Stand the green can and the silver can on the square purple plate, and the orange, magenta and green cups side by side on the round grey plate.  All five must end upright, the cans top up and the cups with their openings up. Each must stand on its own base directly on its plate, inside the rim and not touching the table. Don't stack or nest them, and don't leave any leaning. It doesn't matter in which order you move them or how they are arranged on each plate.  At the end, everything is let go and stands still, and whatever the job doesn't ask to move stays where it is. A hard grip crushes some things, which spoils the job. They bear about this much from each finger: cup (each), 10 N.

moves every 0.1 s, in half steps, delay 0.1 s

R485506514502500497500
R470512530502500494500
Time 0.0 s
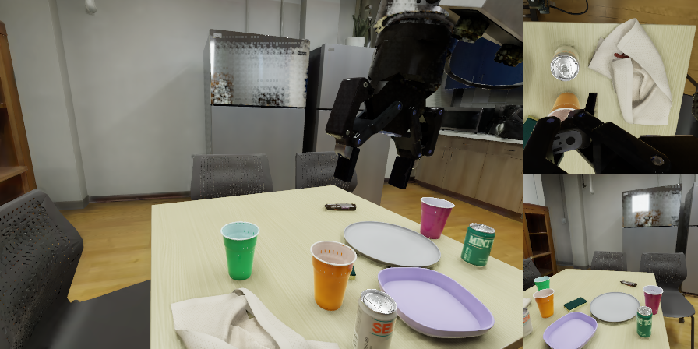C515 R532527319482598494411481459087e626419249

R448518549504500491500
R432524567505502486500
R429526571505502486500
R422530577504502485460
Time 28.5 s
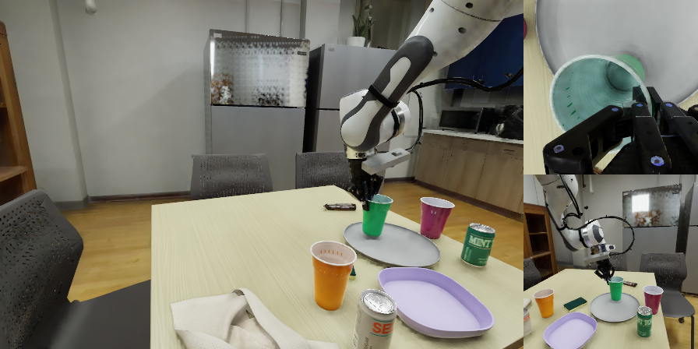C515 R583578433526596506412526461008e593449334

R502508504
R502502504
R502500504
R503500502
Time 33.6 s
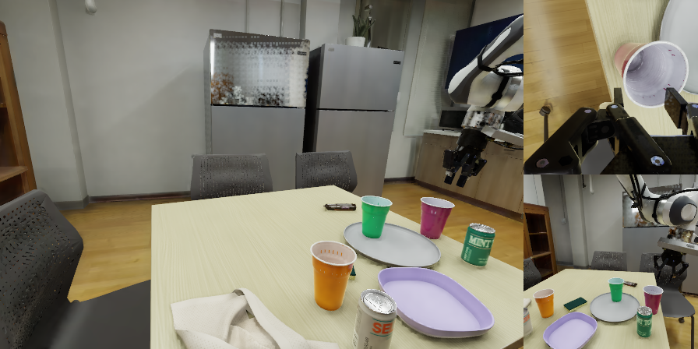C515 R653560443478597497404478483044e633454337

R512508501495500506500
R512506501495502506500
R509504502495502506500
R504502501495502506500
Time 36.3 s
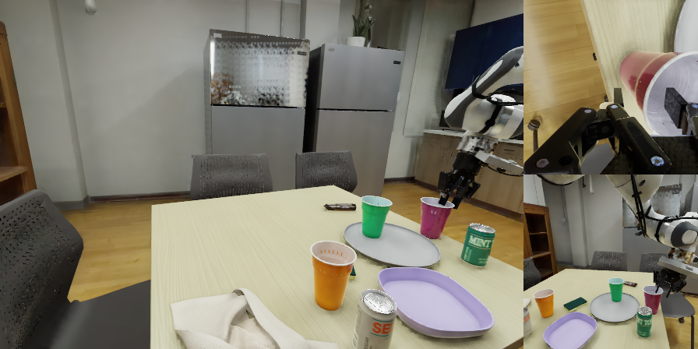C515 R651578442472596494405472485043e636465342

R494518501503500500467
R497514500503500502476
R499510502502500507486
R499508502503500510495
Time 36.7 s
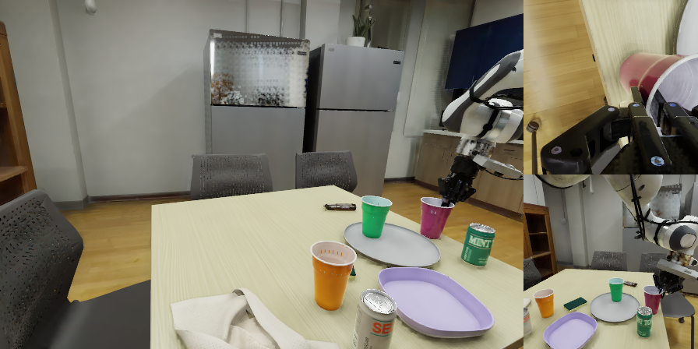C515 R650581442472596493405471485010e636467342

R498504503502500514500
R496502502500500517500
R493500502500498517500
R490498503500498517500
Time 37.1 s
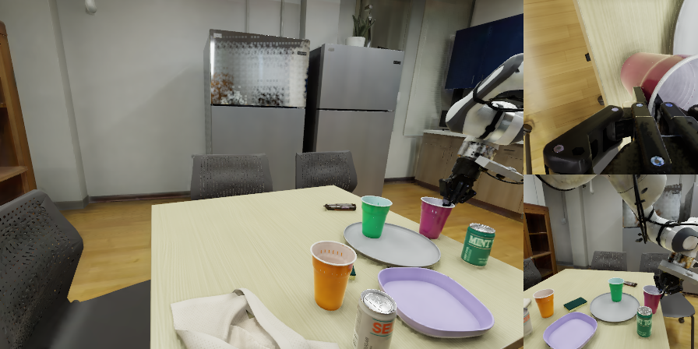C515 R650581442467594493407466486008e638468342

R486496505500498513500
R485492504502498511500
R482482504502498507500
R479472502
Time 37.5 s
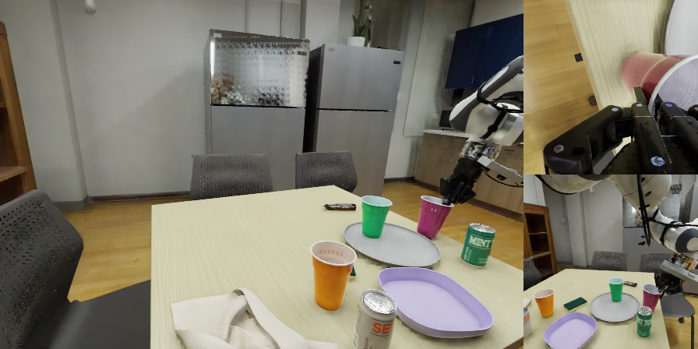C515 R649581442461592492409461487008e639470342

R481456498504498495500
R482440494504498485500
R486430489504500478500
R489426484504500468500
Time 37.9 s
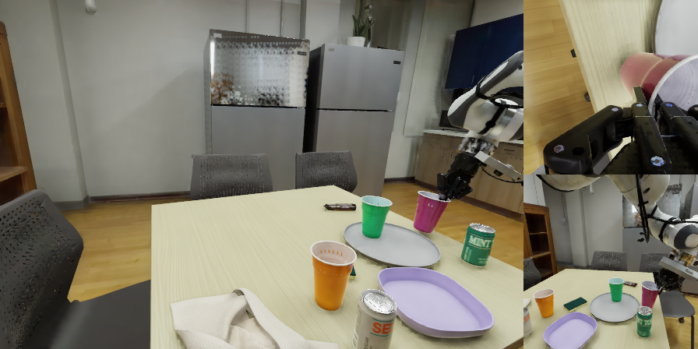C515 R646576444461592494409461485008e638468342

R498446479502502471500
R502466474500502477500
R508486473499502484500
R515500474500502487500
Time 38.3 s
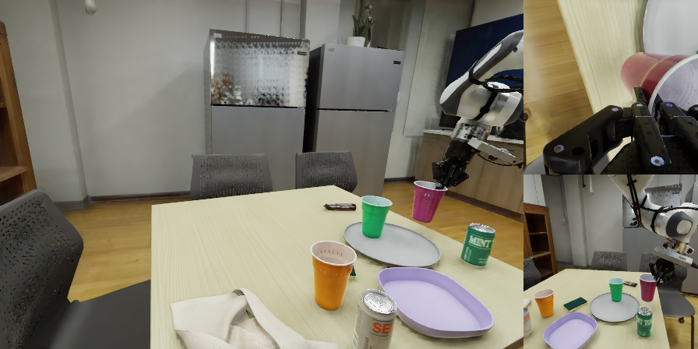C515 R643568445469595495406469484008e634461340

R517504478500502490500
R513502482500502490500
R506498482499500492500
R499498482
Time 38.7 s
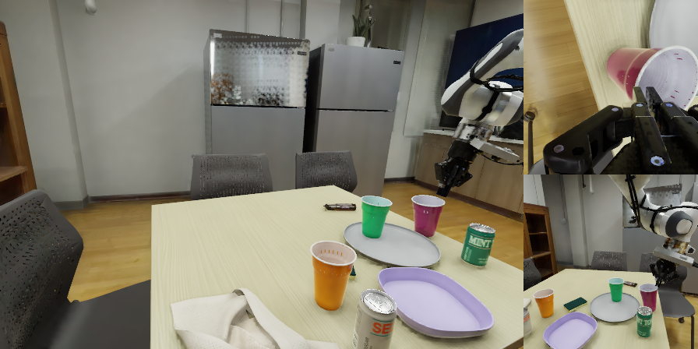C515 R646568444472596496405472485008e633459339

R494502485
R496506489
R499508494
R501508498
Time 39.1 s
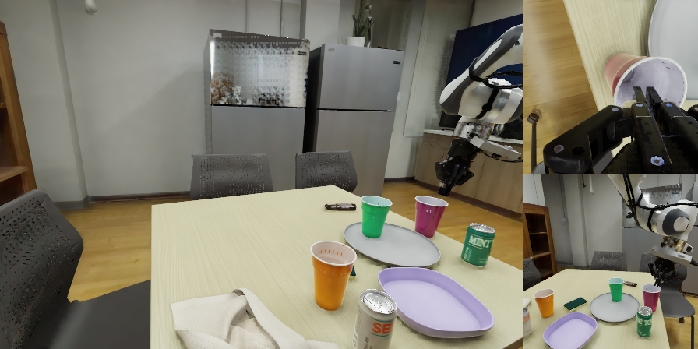C515 R645567441474597495405474485008e632456338

R502504504
R501502506
R500500507
R500500507
R500500507
R500500507
R500500507
R501502506
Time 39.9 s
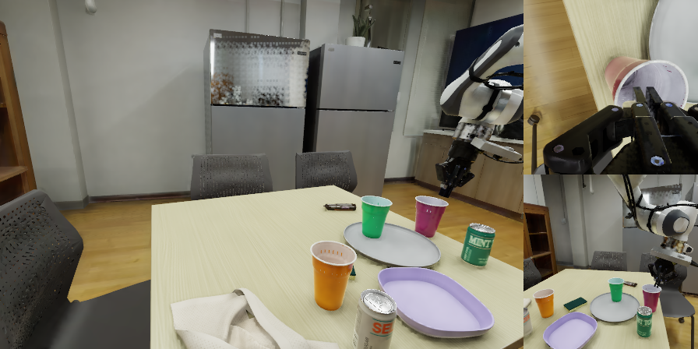C515 R645568441474597495405474485008e632456338

R499502504
R500504503
R499504502
R499504502
